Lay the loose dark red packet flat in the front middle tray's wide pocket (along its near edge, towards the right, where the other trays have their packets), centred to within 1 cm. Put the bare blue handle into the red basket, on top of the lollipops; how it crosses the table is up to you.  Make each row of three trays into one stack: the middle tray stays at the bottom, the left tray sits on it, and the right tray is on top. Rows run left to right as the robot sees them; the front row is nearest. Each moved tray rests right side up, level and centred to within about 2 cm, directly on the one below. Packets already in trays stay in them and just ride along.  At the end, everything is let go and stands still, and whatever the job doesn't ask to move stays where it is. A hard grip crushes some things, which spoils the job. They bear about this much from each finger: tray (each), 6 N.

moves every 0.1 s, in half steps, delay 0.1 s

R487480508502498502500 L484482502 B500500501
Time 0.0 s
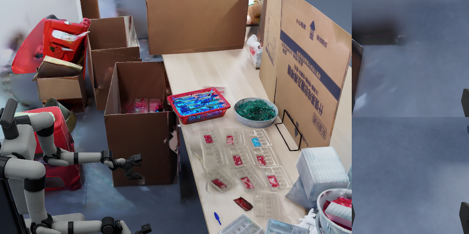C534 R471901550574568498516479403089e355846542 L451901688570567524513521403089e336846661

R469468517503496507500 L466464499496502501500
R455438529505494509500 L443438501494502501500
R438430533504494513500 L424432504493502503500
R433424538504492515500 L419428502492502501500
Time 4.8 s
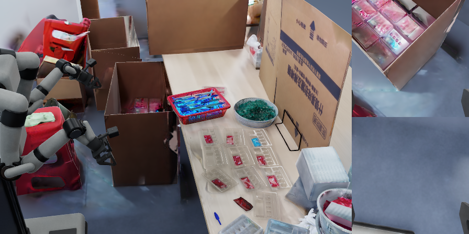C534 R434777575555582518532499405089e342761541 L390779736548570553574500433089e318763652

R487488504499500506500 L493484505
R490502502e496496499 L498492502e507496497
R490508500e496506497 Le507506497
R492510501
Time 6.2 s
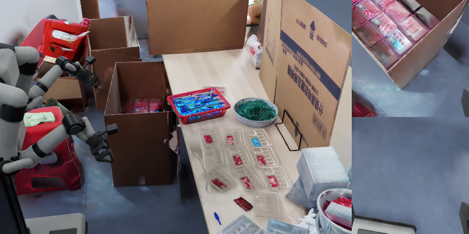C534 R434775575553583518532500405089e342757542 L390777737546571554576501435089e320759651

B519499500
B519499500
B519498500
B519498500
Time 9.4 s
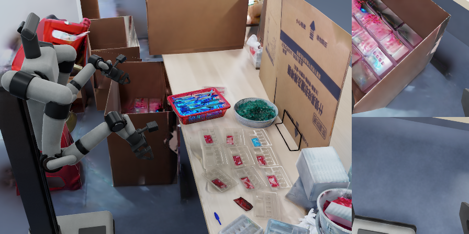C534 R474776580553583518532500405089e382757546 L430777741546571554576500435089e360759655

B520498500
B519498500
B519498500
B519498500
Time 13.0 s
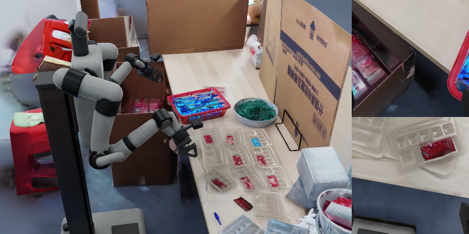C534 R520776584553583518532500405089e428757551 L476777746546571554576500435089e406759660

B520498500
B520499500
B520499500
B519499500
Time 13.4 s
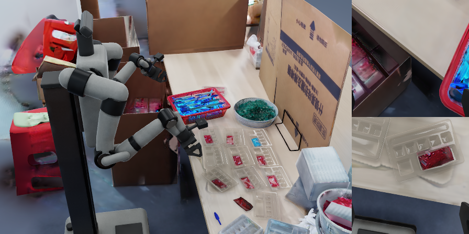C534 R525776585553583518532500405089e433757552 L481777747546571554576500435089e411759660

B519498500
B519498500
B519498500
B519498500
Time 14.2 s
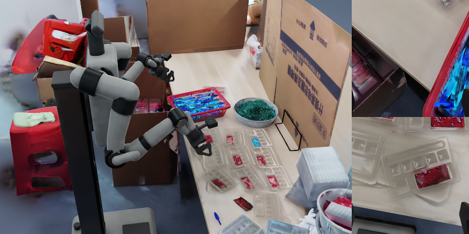C534 R535776586553583518532500405089e443757553 L491777748546571554576500435089e421759662

B515499500
B510499500
B505499500
hold
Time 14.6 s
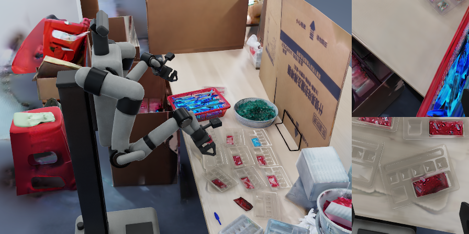C534 R538776586553583518532500405089e446757553 L494777748546571554576500435089e424759662

hold
hold
R510510489499506504470
R518520478499512506470
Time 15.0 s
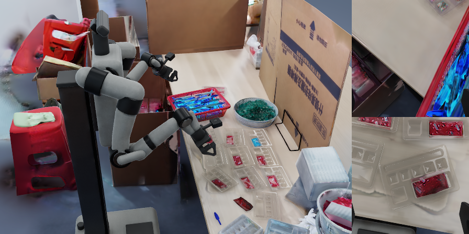C534 R538777586552584518532500405077e447757554 L494777748546571554576500435089e424759662

R530534462497522508483
R539534456497528508500
R529524470499520506500
R529522470501520506500
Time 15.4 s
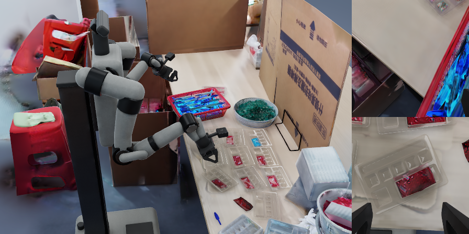C534 R543785579548588508517500402059e450758560 L494777748546571554576500435089e424759662

R537530459499526508500
R534528463499524508500
R535524471501522506500
R541528460501526506500
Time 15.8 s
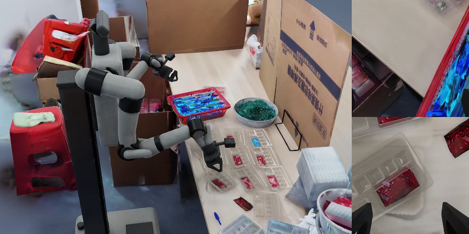C534 R549791572543590501502500400059e455757566 L494777748546571554576500435089e424759662

R534526465501522506500
R533524471501520506500e540484543
R540530464503526509500e551476550
R534524475505522505500
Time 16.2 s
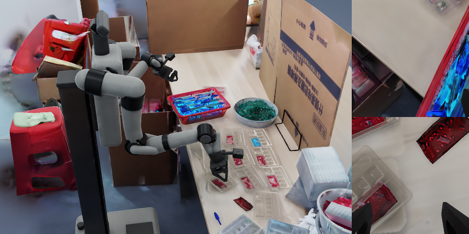C534 R555799562536593493484499401059e463754572 L494777748546571554576500435089e424759662

R536520477503520505500
R540528466503524507500
R534524465501522506500
R532516479501516504500e552458530
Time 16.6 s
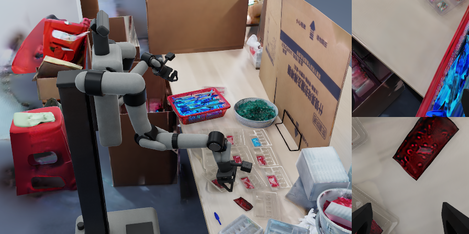C534 R561805555530595490469500405059e473748577 L494777748546571554576500435089e424759662

R531518481504514503500e554454531
R530518490506512501500
R525512496504510501500
R519504495502506500500
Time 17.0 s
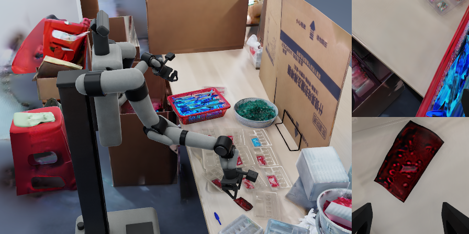C534 R565810552526596489460500408059e481742580 L494777748546571554576500435089e424759662

R515504492
R513508494e523474510
R507512493500502500500e521474511
R510508502
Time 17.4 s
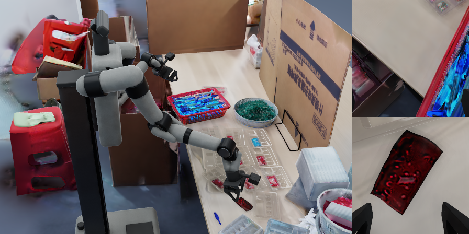C534 R566813548524596487458498409059e485737581 L494777748546571554576500435089e424759662

R515506510
R512506502502502498500
R506506499
R503500494
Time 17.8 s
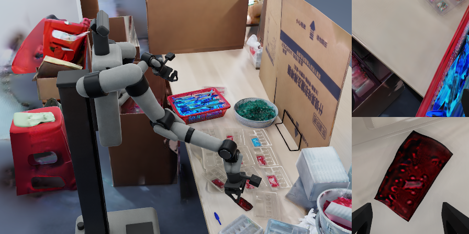C534 R568815551524596489459500409059e487735581 L494777748546571554576500435089e424759662

R505494495e505490505
R503496494e505490507
R506496501
R506498511
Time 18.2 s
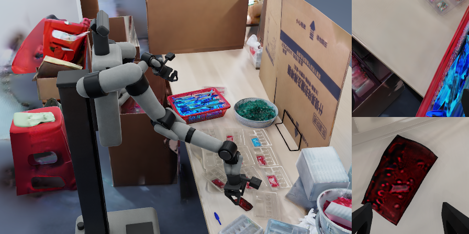C534 R568815548524596487458499409059e488734581 L494777748546571554576500435089e424759662

R503498505
R502496500
hold
hold
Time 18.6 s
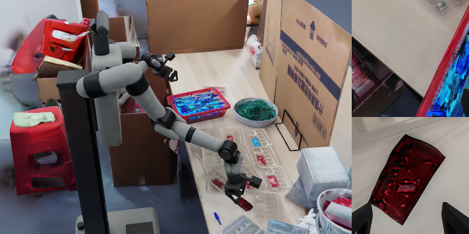C534 R568815550525596489458500409059e488734581 L494777748546571554576500435089e424759662

hold
hold
hold
hold
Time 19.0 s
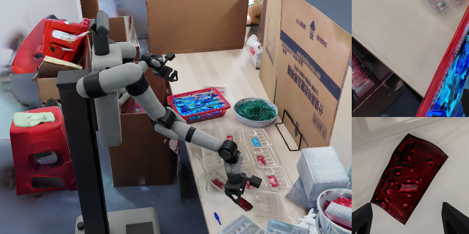C534 R568815550525596489458500409059e490732580 L494777748546571554576500435089e424759662

R510506498500504500500
R523512495500510500500
R523514495498506500500
R519506481
R512510476e522478449
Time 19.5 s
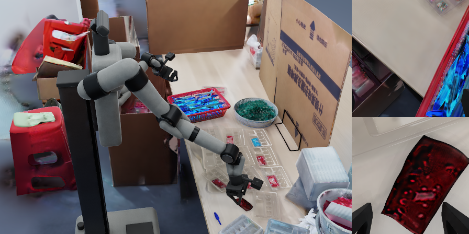C534 R572819552526596489455502411059e495726574 L494777748546571554576500435089e424759662

R503514478e513506472
R505514483
R502516490
R499512492
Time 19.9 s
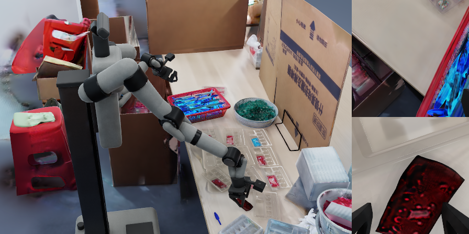C534 R573820550526596488455502411059e497725569 L494778748545572553576501435089e425761662

R497510491 L502496500
R493508493499502504466
R493506493499502504466
R491508493497500504479
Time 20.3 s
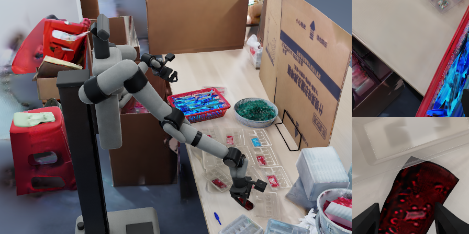C534 R575820550527596489455502411026e497726568 L494778748545571553576501435089e425762662

R491508493
R490508496
R494506499
R496506499
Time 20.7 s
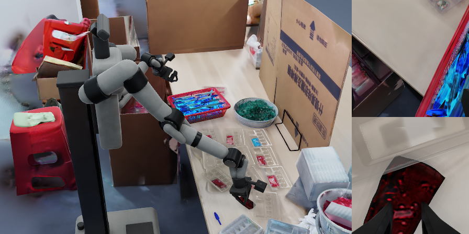C534 R574820549526596488455501411024e497726568 L494778748545571553576500435089e425762663

R496506499
R496482499
R496456499
R494438513500490500500
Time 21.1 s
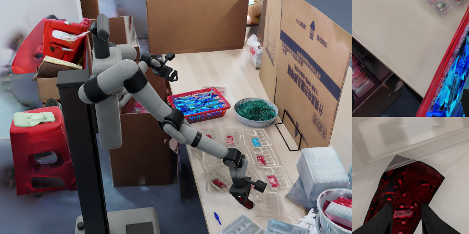C534 R572819549524596487454500411024e498720566 L496776748547570554576500434089e425761662

R497426530502478498500e550328463 L492502499
R510428554503462492500e540352466 L496504501
R519436547502456490500e519400479 L498508500
R513464545501460492500 L498508500
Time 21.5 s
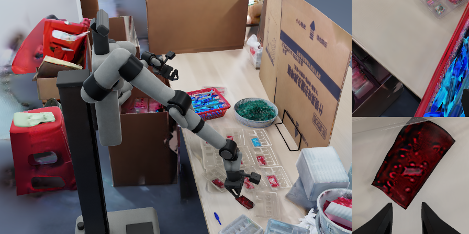C534 R569811557525596493475499403024e503702563 L495776748546571554576500435089e424757662

R498484542501462494500 L498506500
R489490547501460496500
R496486550502460502500
R507484535502476502500 L502494500
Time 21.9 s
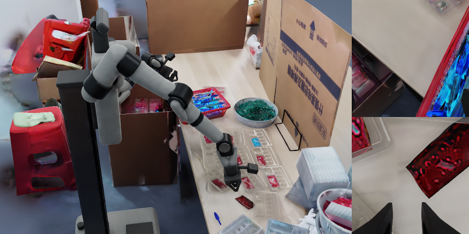C534 R565811563526597499500499400024e504695564 L494777748546571554576501435089e424756661

R511486522502490500500
R511488506
R512488500
R512488500
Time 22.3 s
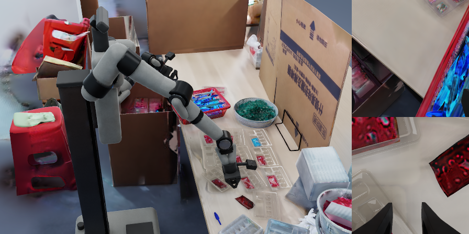C534 R565812567524597501504500400024e504695565 L495777748546571554576501435089e423755661

R512488500
R510490500
R508492499
R506494499
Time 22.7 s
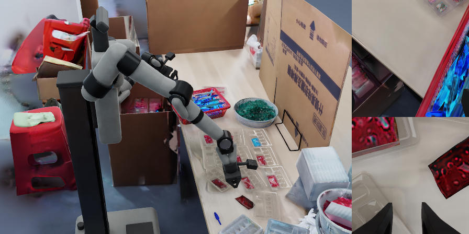C534 R566811566525597501505500400024e504694565 L495777748546571554576500435089e424755661

hold
hold
hold
hold
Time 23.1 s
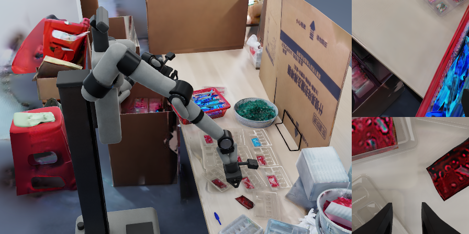C534 R566810566525597501505500400024e505694565 L495777748546571554576500435089e424755661

R508486489500500500535
R518472478500500500535
R534446461500502498522
R545428444498502498505
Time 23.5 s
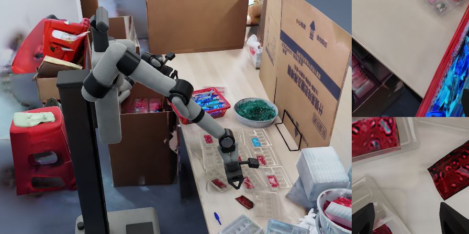C534 R568807565524597503506502400058e505692565 L495777748546571554576500435089e424755661

R543426442
R536434453
R516466478
R505488491
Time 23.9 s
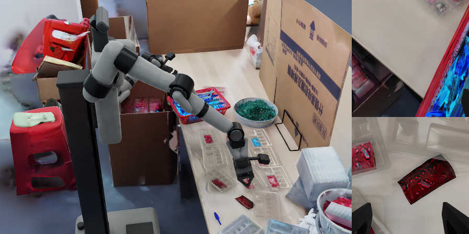C534 R575794556526597501505500400059e505686563 L495777748546571554576500435089e424755661

hold
hold
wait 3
R499502494e499500496
R501504478500504498500e499506492
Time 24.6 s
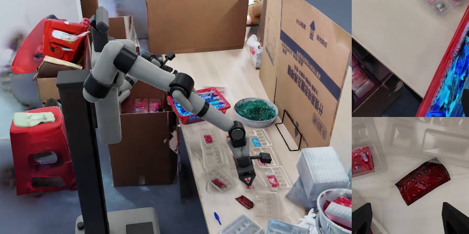C534 R576794556525597501506499400059e505686562 L495777748546571554576500435089e424755661

R507510455501510494500e497514483
R510514423501514492500e494526475
R510516396500518490500e491536468
R509518376498520490500e487542464
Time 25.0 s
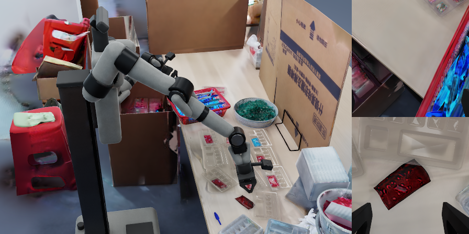C534 R577797543529596499498499400059e504691559 L495777748546571554576500435089e424755661

R504518357496520487500e484552459
R495516339494520487500e479554454
R485510326490520484500e472556447
R480500319489516482500e464558442
